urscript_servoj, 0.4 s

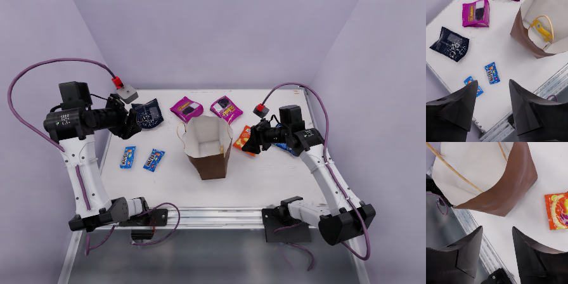R joints 16 64 65 -47 -41 -5, 226 -125 259, 32 77 -55, 70 -58 -41, 49. L joints 14 74 110 -89 38 44, 240 277 383, 61 -48 -64, -66 -75 -7, 53. Camera -163 14 969, 49 -1 -87, -1 -100 1
servoj([0.2804, 1.1236, 1.1381, -0.8230, -0.7096, -0.0827]) # right
rq_move(115) # right
servoj([0.2372, 1.2896, 1.9185, -1.5517, 0.6549, 0.7651]) # left
rq_move(103) # left

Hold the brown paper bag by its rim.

servoj([0.4316, 1.1512, 1.3685, -1.1710, -0.6619, -0.4318]) # right
servoj([0.2372, 1.2896, 1.9185, -1.5484, 0.6549, 0.7651]) # left
